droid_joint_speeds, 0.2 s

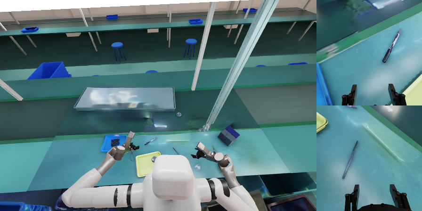R joints -41 45 24 -124 14 28 46, 323 -266 95, 51 50 -70, 74 -67 6, 62. L joints -15 79 37 -122 -77 39 11, 415 256 111, 54 -31 -78, -49 -87 1, 63. Camera -92 43 1219, 66 -2 -75, -6 -100 -3

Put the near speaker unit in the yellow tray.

[-0.17, 0.07, 0.09, 0.07, -0.03, -0.26, 0.19, 0.13, -0.06, 0.05, -0.05, 0.19, -0.01, 0.00, -0.20, 0.11]
